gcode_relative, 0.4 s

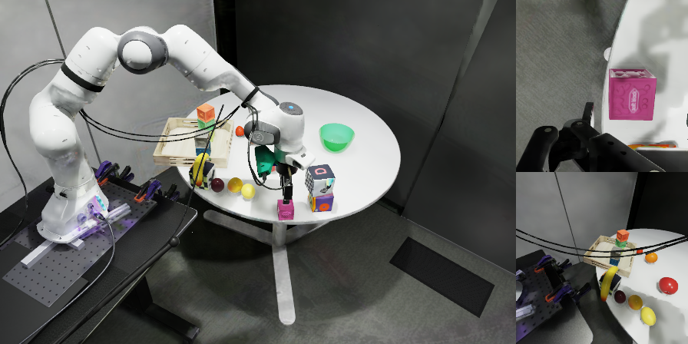R 355 -562 103, 0 0 -100, 85 52 0, 86. Camera -551 -917 1039, 68 34 -65, 46 -89 1

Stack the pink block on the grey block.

G91 G1 X-0.1 Y-0.7 Z-0.2 A0.0 B0.0 C0.0 S86.0
